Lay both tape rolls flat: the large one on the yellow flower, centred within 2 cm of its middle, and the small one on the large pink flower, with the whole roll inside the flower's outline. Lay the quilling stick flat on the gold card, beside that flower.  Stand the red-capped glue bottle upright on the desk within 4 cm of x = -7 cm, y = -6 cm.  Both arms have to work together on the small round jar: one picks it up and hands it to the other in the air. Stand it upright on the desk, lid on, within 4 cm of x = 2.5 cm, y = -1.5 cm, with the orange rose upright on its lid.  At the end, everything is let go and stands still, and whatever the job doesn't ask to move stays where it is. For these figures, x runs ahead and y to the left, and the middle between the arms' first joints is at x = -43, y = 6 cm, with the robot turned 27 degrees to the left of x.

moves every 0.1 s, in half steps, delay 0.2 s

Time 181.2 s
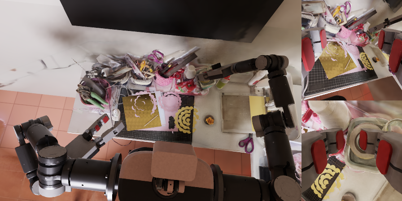C571 R580785388463588528588523542038e637707304 L463766319564524573571445456106e373735298

hold
hold
hold
hold
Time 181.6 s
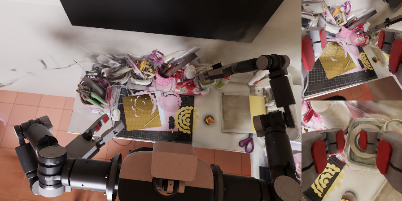C571 R580784387463588529588523542038e638707304 L463766319564524573571445456106e373735298

R501502498
R503504495
R505504496
R505504496
hold
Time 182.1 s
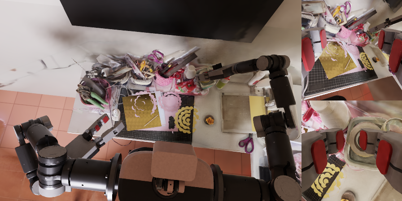C571 R581785387463588529588523542038e638708303 L463766319564524573571445456106e373735298

R501502498
R500504500
R498504499
R498504499
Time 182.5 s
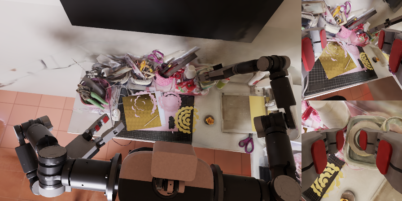C571 R581785387463588529588523542038e639708303 L463766319564524573571445456106e373735298

R500506500
R499506502
R497504501
R497504501
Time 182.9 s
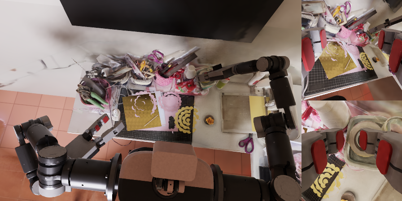C571 R580785387463588529588523542038e639709303 L463766319564524573571445456106e373735298

R497504501
R498504499
R500504500
hold
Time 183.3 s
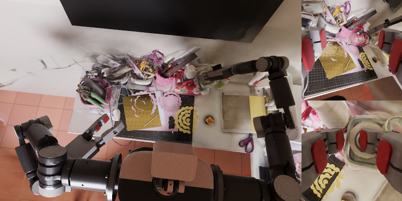C571 R580786387463588529588523542038e639709303 L463766319564524573571445456106e373735298

hold
hold
hold
hold
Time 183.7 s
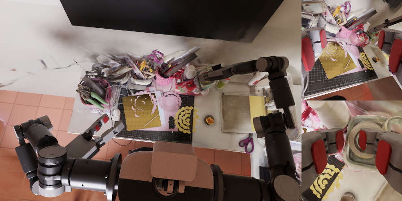C571 R580786387463588529588523542038e639709303 L463766319564524573571445456106e373735298

R502488497
R505476496
R507478497
R506486499499508502500
R503490499498514503500
R503492502494522506500
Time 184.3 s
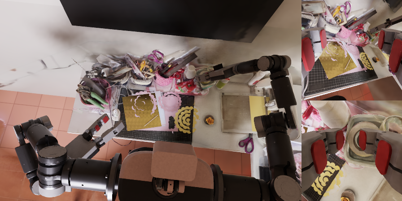C571 R581783386463588529589524540038e639708303 L463766319564524573571445456106e373735298

R503494502491530506500
R503492502491532506500
R503492502492532509500
R502494504492532509496
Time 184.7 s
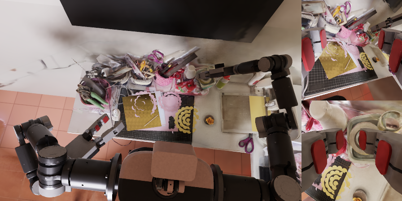C571 R582781387465588531593530519038e641708303 L463766319564524573571445456106e373735298

R503496502490532508500
R502494504490532508500
R504496505490534508509
R502496504492534509500
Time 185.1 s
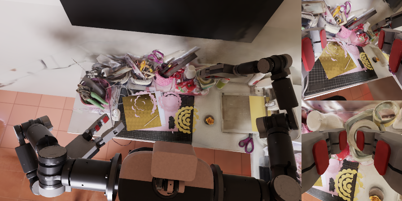C571 R583780387467588533593537492035e641709302 L463766319564524573571445456106e373735298

R501498506493532507500
R503500507491532506507
R503498507490532508500
R501498506490532508500
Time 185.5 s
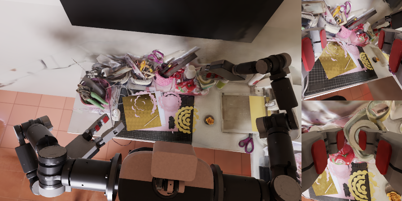C571 R583780389471589536585541467031e640708303 L463766319564524573571445456106e373735298

R501502506490534508508
R502502508492534509500
R502502508492532509500
R502502508490532508505
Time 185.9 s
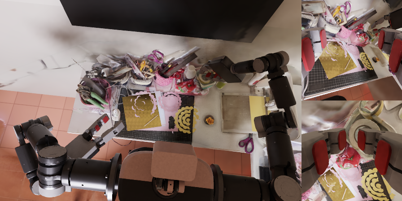C571 R584780390474590536570543444031e638706304 L463766319564524573571445456106e373735298

R500502507490534508500
R500500507490534508500
R500502507491530506500
R500500504495518504500
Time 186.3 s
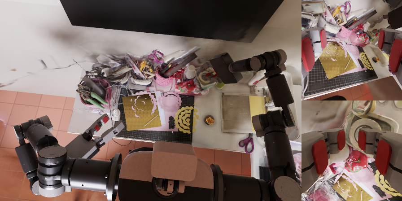C571 R585781392478591535551542425035e635704304 L463766319564524573571445456106e373735298

R501500503497518505506
R501502506494524506500
R500502504495518504500
R499500502495518504508
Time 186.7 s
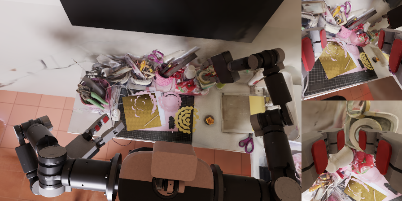C571 R585781393480592535536540416025e632701305 L463766319564524573571445456106e373735298

R501502503494520506500
R499502502498512503500
R499502502499504502508
R499504502
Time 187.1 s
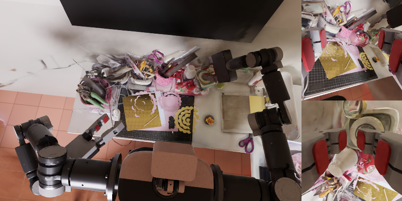C571 R585781394482592535524539411035e629699305 L463766319564524573571445456106e373735298

R499504502
R498504503500500500508
R499504502
R499504502
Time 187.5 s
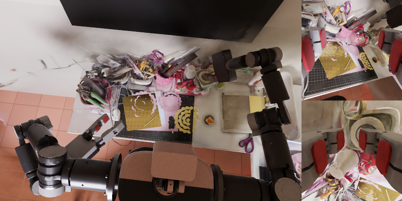C571 R586782394482592534523538410029e628699305 L463766319564524573571445456106e373735298

R501504503
R501504503
R499504502500500500505
hold
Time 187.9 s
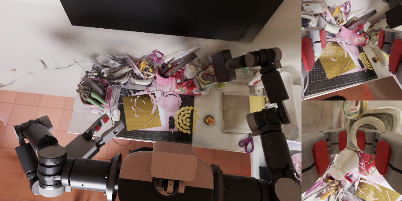C571 R585783394481592534523538410035e628699305 L463766319564524573571445456106e373735298

hold
R500500500500500500505
hold
hold
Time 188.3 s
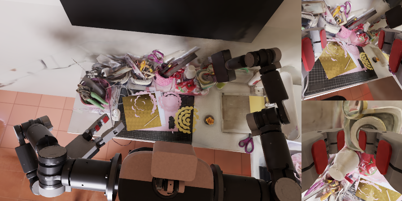C571 R585783394481592534523538410034e628699305 L463766319564524573571445456106e373735298

R499500502500500500507
hold
hold
R500500500500500500508
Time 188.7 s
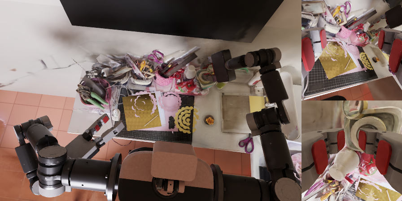C571 R585783394481592534523538410026e627699305 L463766319564524573571445456106e373735298

hold
hold
R500500500500500500507
hold
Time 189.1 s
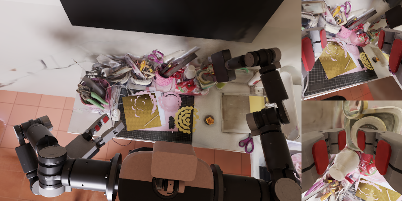C571 R585783394481592534523538410035e627699305 L463766319564524573571445456106e373735298

hold
hold
hold
hold
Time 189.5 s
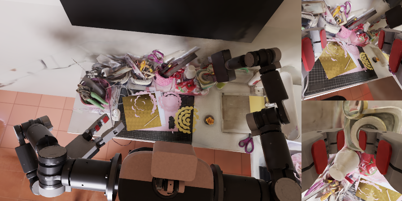C571 R585783394481592534523538410028e627699305 L463766319564524573571445456106e373735298

hold
hold
R500500500500500500506
hold
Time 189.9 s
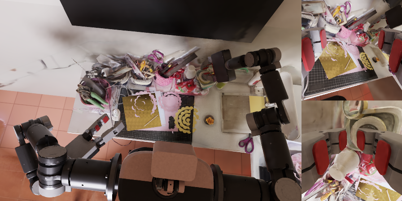C571 R585783394481592534523538410035e627699305 L463766319564524573571445456106e373735298

hold
R500500500500500500508
hold
hold
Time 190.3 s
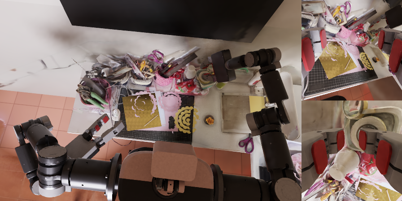C571 R585783394481592534523538410033e627699305 L463766319564524573571445456106e373735298

R500500500500500500508
hold
hold
R500500500500500500507
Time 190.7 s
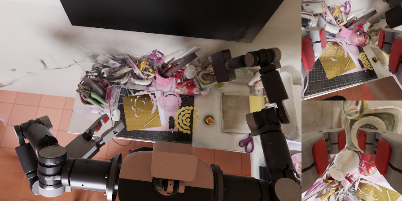C571 R585783394481592534523538410028e627699305 L463766319564524573571445456106e373735298

hold
hold
hold
hold
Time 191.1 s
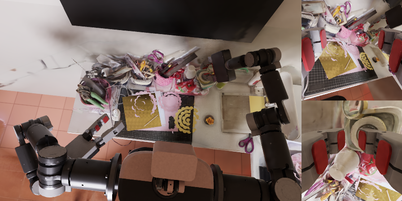C571 R585783394481592534523538410035e627699305 L463766319564524573571445456106e373735298

hold
hold
hold
R500500500500500500505
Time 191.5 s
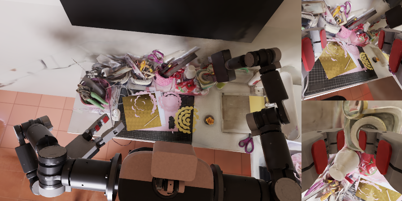C571 R585783394481592534523538410027e627699305 L463766319564524573571445456106e373735298

hold
hold
R500500500500500500506
hold
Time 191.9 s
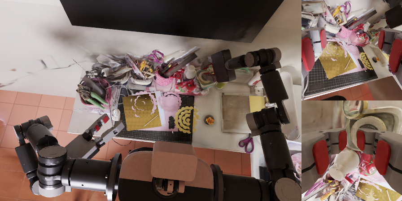C571 R585783394481592534523538410035e627699305 L463766319564524573571445456106e373735298

hold
R500500500500500500507
hold
hold
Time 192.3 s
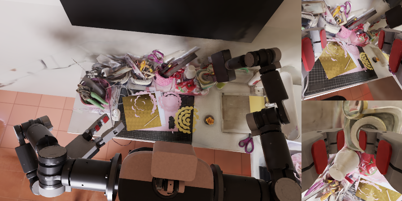C571 R585783394481592534523538410034e627699305 L463766319564524573571445456106e373735298

R500500500500500500508
hold
hold
R500500500500500500507
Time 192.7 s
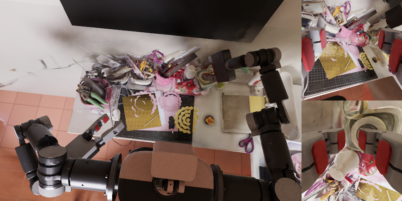C571 R585783394481592534523538410029e627699305 L463766319564524573571445456106e373735298

hold
hold
R500500500500500500505
hold
